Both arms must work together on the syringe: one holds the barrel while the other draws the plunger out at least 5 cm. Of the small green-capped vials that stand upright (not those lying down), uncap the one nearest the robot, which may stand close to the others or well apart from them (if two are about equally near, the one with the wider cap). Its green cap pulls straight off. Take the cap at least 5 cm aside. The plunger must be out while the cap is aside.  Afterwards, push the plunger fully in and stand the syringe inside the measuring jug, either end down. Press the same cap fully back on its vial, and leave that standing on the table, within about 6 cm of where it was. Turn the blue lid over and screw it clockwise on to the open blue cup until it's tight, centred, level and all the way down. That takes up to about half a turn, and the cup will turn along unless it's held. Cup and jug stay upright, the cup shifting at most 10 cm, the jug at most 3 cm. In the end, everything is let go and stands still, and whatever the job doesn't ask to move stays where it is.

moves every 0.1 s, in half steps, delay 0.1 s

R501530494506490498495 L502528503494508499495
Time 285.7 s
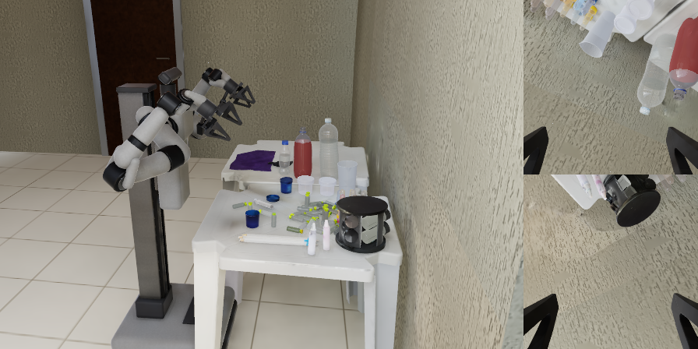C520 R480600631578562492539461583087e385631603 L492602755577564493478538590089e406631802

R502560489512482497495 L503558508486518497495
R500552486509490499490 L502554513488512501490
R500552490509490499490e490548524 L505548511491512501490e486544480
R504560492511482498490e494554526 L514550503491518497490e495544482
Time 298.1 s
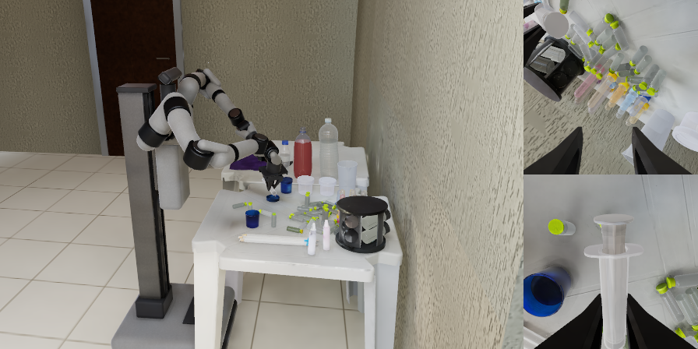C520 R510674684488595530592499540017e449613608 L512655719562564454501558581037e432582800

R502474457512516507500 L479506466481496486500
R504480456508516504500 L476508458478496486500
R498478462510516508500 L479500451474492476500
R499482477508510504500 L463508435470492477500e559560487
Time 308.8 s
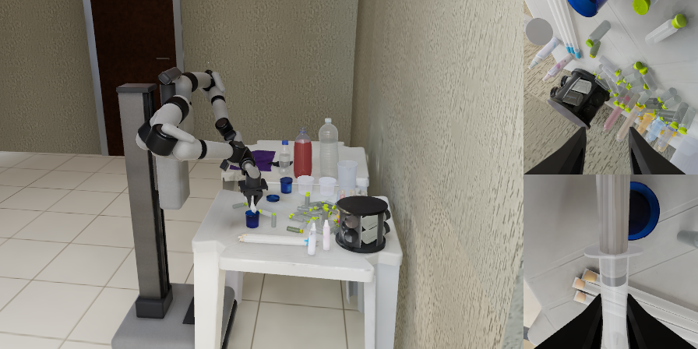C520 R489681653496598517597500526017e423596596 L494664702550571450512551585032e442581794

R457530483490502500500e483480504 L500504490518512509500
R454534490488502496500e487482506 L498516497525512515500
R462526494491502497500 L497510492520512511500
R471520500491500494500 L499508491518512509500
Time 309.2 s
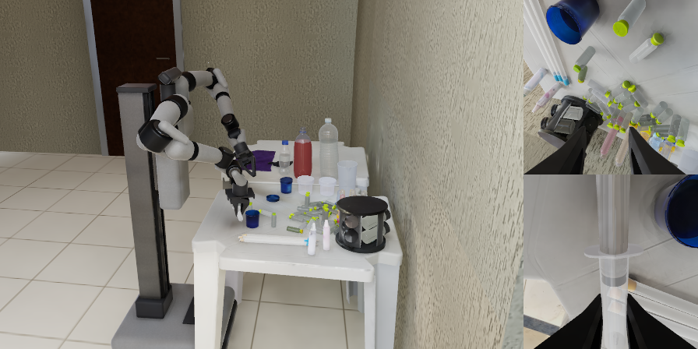C520 R478688651494599512597503524017e420594597 L494666700540580456516541590032e446578791

R459530504488500493500 L494516495525514515500
R458530509492500498500 L499508491518510512500e530486473
R459532511494500499500e507502507 L498510489518512512500e532486469
R458534509489500495500e511504509 L493516493525514515500
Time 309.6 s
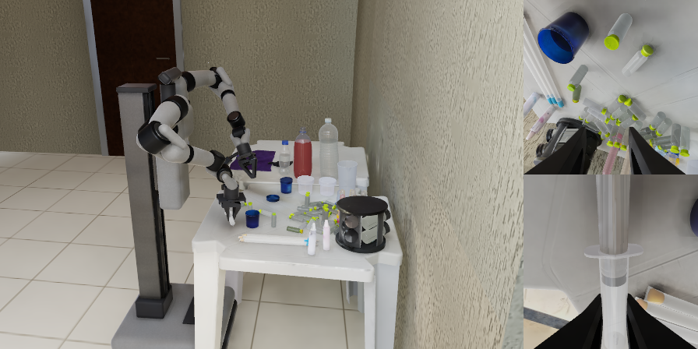C520 R471693652498600505597501524017e419596597 L493669700529589465519530593032e451577787

R468524510493498497500 L497510492518512509500
R492522503495498493500 L495510489520512511500
R488534503495500496500 L493516493527514518500
R483540504 L496522483528518517500
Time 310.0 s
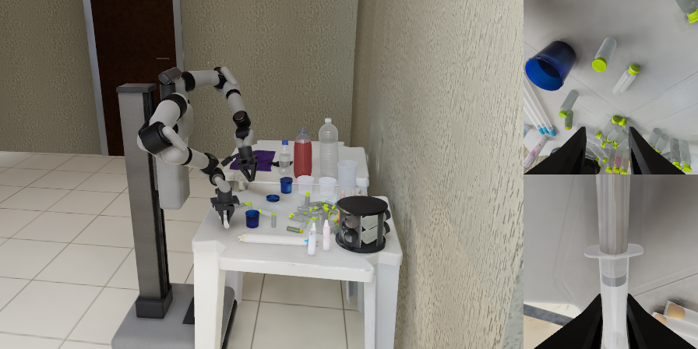C520 R466699653500600500597500524017e421597598 L491672699517596479524517596032e458577780

R489532505e522510507 L494530480525516515500
R500518500e519498506 L493528483518512512500
R502510499 L494522485512510511500
R510506500 L497516488510508508500
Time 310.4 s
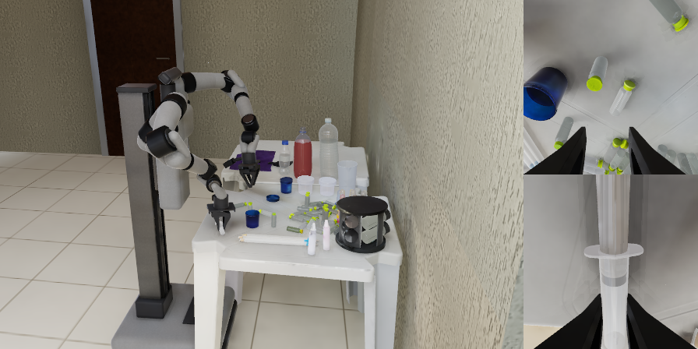C520 R463704653499600500597501524017e424600599 L491677697507599491531506595032e466580773

R504508499 L498514489508504504500e521524485
R503508498 L495514489506504505500e518524488
R503508498 L496516491506504505500
R502510499e513496505 L497516492508506504500
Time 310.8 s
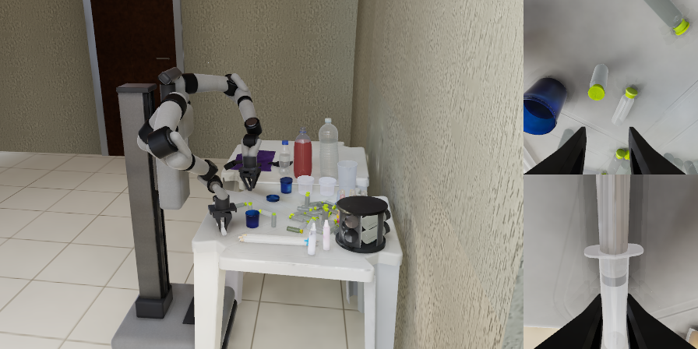C520 R464705653499600500597501524017e425600599 L491680696503600496533502594032e470583769

R503508501e514494507 L498512489508506504500
R503502501 L497506492505502504500
R506500501 L500500493
R504500499
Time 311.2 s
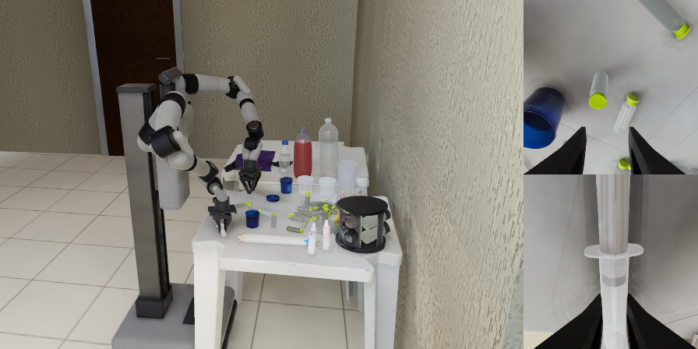C520 R464706653499600500597501524017e426600600 L490682695501600500535500594032e472585767

hold
hold
hold
hold
hold
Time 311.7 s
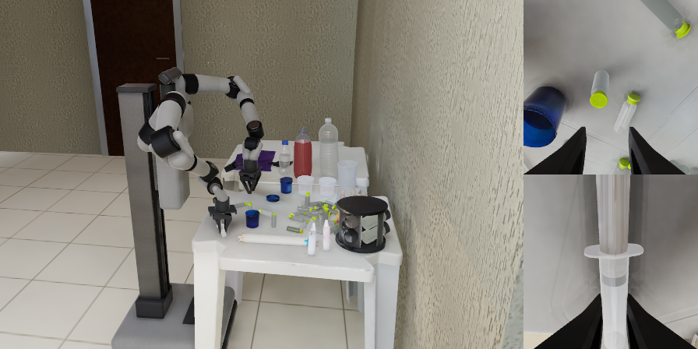C520 R464706653499600500597501524017e427600600 L490681694501600500535500594032e472585767

hold
hold
R500500500500500500521 L497518495
R500500500500500500521 L492534491
R502478499500500500516 L490542490
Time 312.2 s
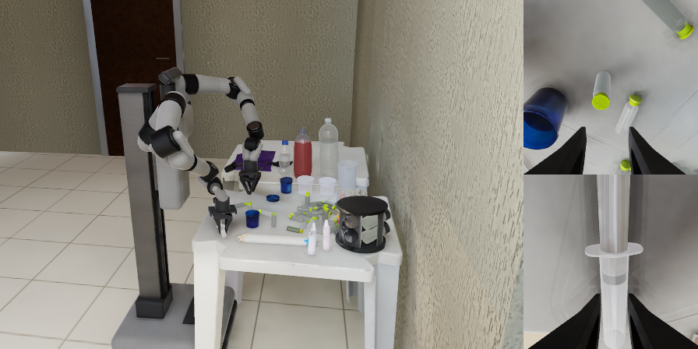C520 R464706653499600500597501524033e426599600 L489684693500600500535500594032e473587766

R503460498 L495538496
R505456497 L501530497
R499470498 L501520497e505522504
R497476499 L499516498e503520505
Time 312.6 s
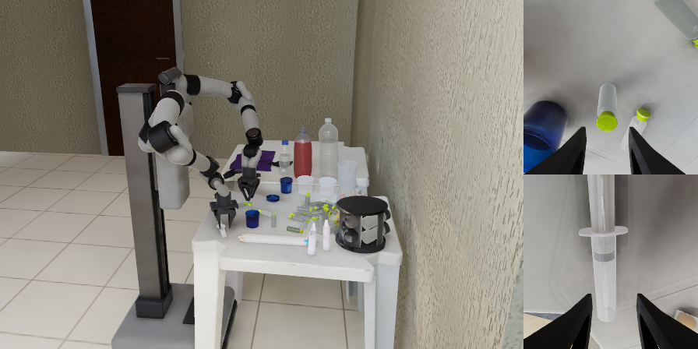C520 R466700652501600499597500524034e425595600 L488690693500600500535500594032e474591765

R496476501e496470508 L503514501
R498478501e498468508 L504512502
R504480499 L504510502
R509482499 L506510501
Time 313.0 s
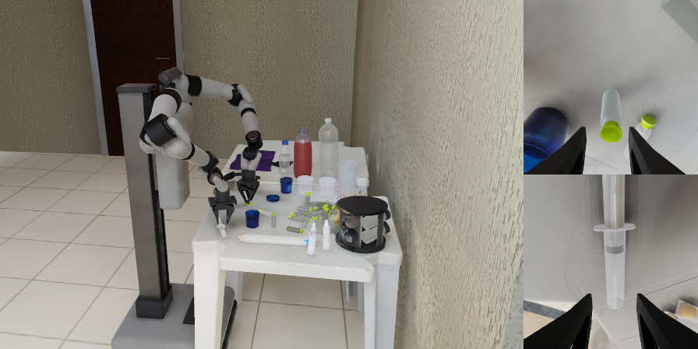C520 R465696652499600499597501523034e423590600 L488692692500600500535500594032e475593765

R500484500 L506510501
R498484501 L503510501
R497488499 L503508501
R495494503e502484506 L503506501
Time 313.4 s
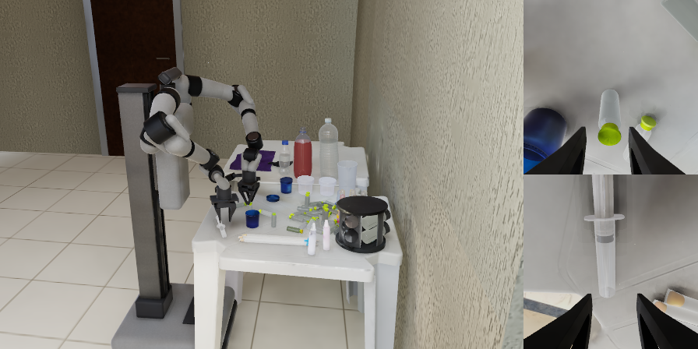C520 R466693651500600499597500524034e423588601 L488693692500600500535500594032e475594765

R495498503e503488505 L504504502
R499498503 L504504502
L504504502
hold
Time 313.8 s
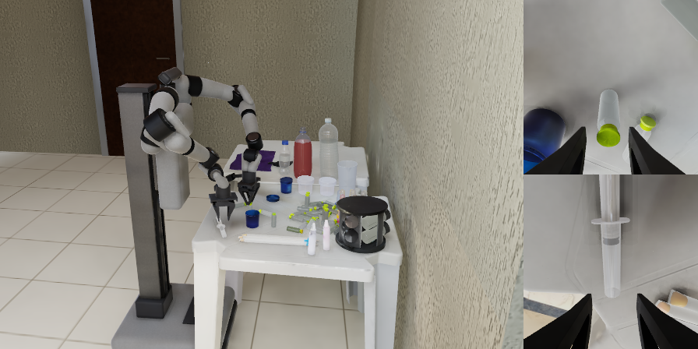C520 R465693652499600500597501523034e422587601 L489693693500600500535500594032e475594765

hold
hold
L500500500498500501495
L500500500498500501495
L501500502500500500490
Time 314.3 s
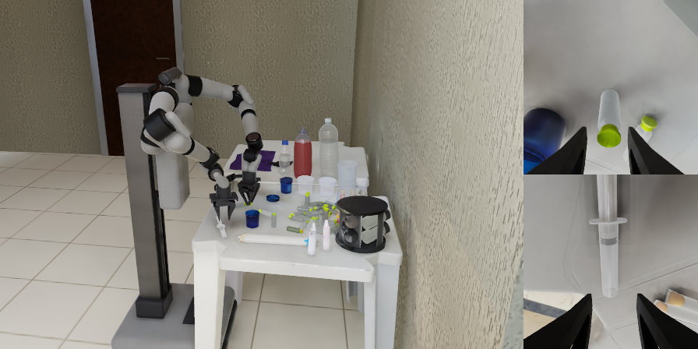C520 R465693652499600500597501523034e422587601 L489693692500600499535500594027e475594765

L500500500500500500490
L498500501500502500490
L498500501500502500491
L500500500500500500492
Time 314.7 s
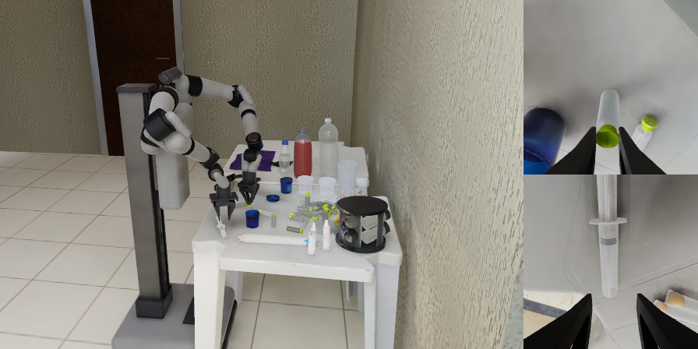C520 R465693652499600500597501523034e422587601 L489693692501600499535500594016e475594765

L500500500500500500493
L500500500500500500495
L500500500500500500505
hold
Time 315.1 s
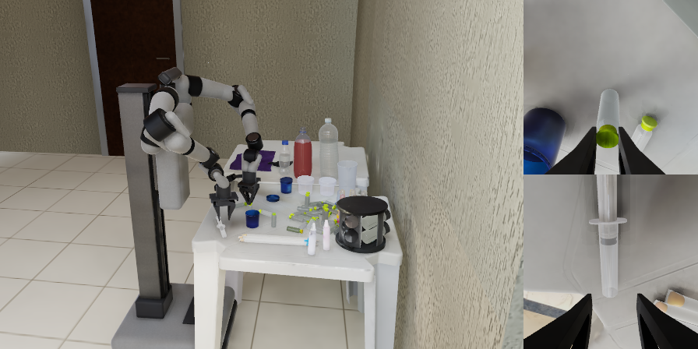C520 R465693652499600500597501523034e422586601 L489693692501600499535500594016e475594765

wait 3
R517486510514504500500 L501484502
R532472522528508498500 L502468503
R543466521535514498500 L506450508
R539472522536514500500 L505440507
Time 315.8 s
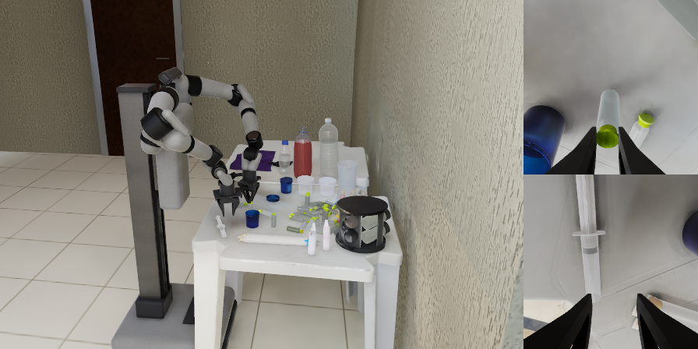C520 R471688657501599516598496521034e420586601 L489689693501600499536501593016e474592766

R542474527537514501500 L510440510
R545474530537514501500 L510442515e483476524
R550478534537514501500 L523444523e482480527
R550482538537512501500 L529450531500496500500
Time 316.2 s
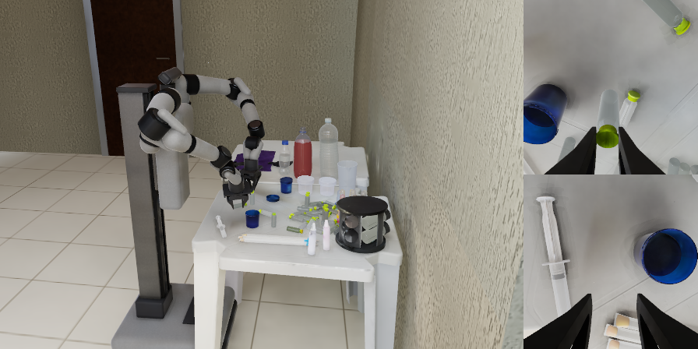C520 R481682663503591540599492510034e420587600 L492678695501600498536501593016e471586769

R554488543539512500500 L538464542
R555490552539510500500 L552468544500494500500
R531496535523506501500 L536482528
R534498535523506501500 L532484526
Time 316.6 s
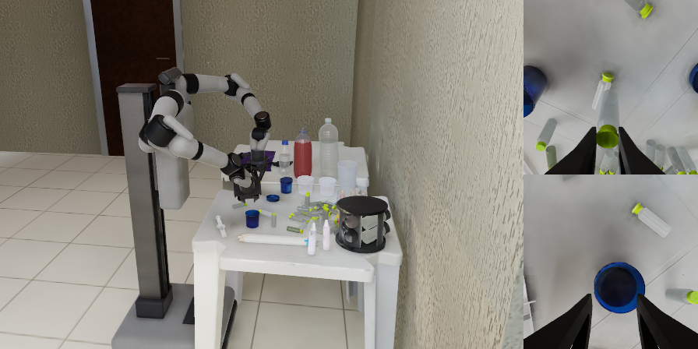C520 R491680669507581559599490502034e425592599 L500673703502600500533499594016e469583772

R548498545532508500500 L535482530499496503500
R541500535524508500500 L536484524e496506512
R533504541526506502500 L539486525e501512512
R545500549533508499500 L546486524498496501500
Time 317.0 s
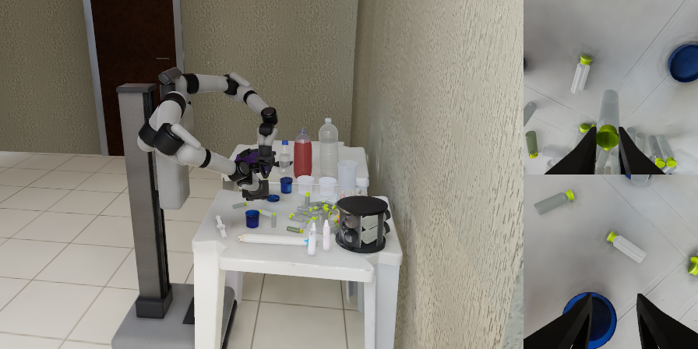C520 R498680676510569572599490496034e430600599 L506669707501600499533500595016e468583774

R538500537524506500500 L537494523
R529502539526506502500 L543490510
R542498544534508501500 L552488501499498503500
R550498548540510499500 L567486495
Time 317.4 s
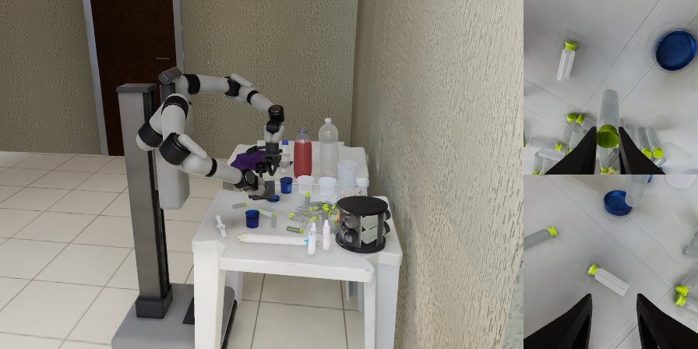C520 R508679683515553583599490489034e435609601 L517668712501600500529500596016e470586772

R540498552540508502500 L558490489
R540494548540510502500 L539494483498500501500e525528476
R538490542539510500500e510582522 L531496486e518526483
R520496530526506502500e500558514 L515502494
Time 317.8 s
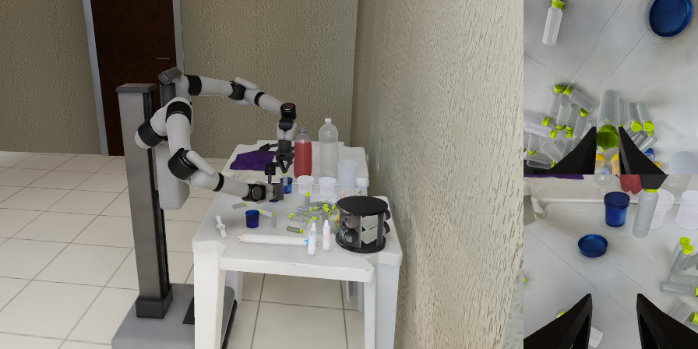C520 R517677692521530593598492480034e439622604 L527665710502600499527500596016e474589768

R511498524521504503500 L504502495
R515494521523504501500 L499498496
R521490520524506500500 L499496496
R512494518518504502500 L501496497
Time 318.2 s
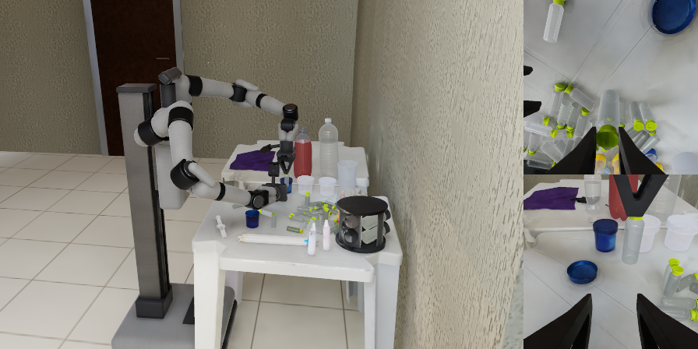C520 R520676696524516596597496476034e440631607 L527666710501600499527501596016e475590767

R510494515516502501500 L501496497
R512492511514502500500 L501496497
R512492511514504500500
R510494510513504501500
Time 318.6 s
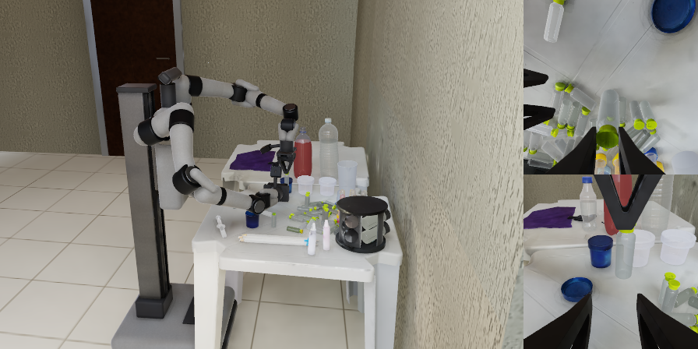C520 R522676698526507596597497474034e441635610 L528666710501600499527500596016e475590767

R510494510513504501500
R510492508510502500500
R503496505506500501500
R501496502
